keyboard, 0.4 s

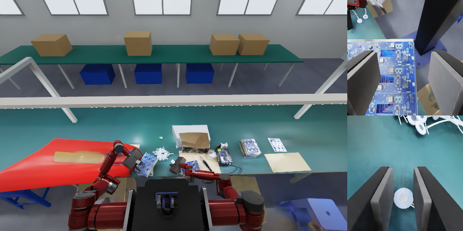R -8 1292 588, -49 76 43, 58 -8 81, 17. L -256 1122 486, 55 78 -29, -46 -1 -89, 43. Camera 1318, 0 73 69, 100 -1 0

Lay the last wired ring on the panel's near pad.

R> f3 w1 x1
